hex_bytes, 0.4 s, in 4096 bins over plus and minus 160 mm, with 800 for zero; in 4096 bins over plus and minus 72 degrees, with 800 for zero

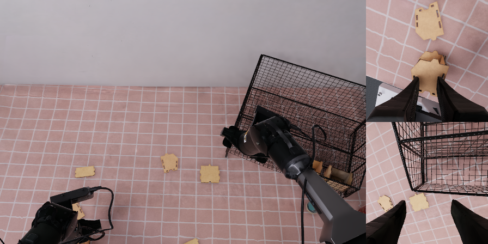R 158 792 345, -10 96 25, 91 19 -38, 65. L -269 865 128, -13 99 -2, 94 13 32, 25. Camera 939, 0 88 47, 100 -1 0

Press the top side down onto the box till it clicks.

80080080080080080057F7C67DE80578E7DA80ABEF
